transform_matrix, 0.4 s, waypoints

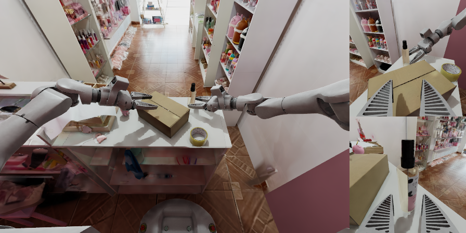R 706 -88 48, 53 72 -45, 81 -59 1, 74. L 591 141 150, 40 -77 -49, -90 -44 -4, 71. Base. Head 0 48. Camera 61 27 624, 67 0 -74, 1 -100 0
right matrix: 0.261 0.809 0.526 0.706 0.371 -0.588 0.719 -0.088 0.891 0.007 -0.453 0.048; gripper: 0.074
left matrix: 0.186 -0.896 0.402 0.591 -0.453 -0.442 -0.774 0.141 0.872 -0.038 -0.489 0.150; gripper: 0.071
base: 0.000 0.000 0.000
head: 0.000 0.832

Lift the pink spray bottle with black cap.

right matrix: 0.261 0.809 0.526 0.715 0.371 -0.588 0.719 -0.074 0.891 0.007 -0.453 0.037; gripper: 0.075
left matrix: 0.186 -0.896 0.403 0.591 -0.454 -0.442 -0.774 0.141 0.872 -0.039 -0.489 0.150; gripper: 0.072
